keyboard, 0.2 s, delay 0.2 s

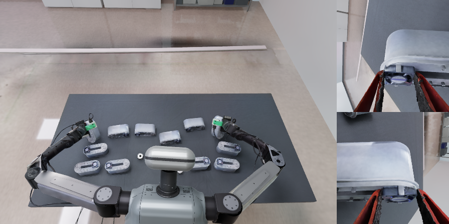R 412 1136 701, 6 71 70, 16 -70 70, 38. L -537 1142 657, -14 70 70, 33 70 -63, 38. Camera 1303, 2 82 57, 100 -2 0

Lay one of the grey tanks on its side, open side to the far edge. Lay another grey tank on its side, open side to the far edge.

R> d7 f7 w2 i2 e5 j6 x38 L> a7 f6 s1 i3 q5 l6 x38
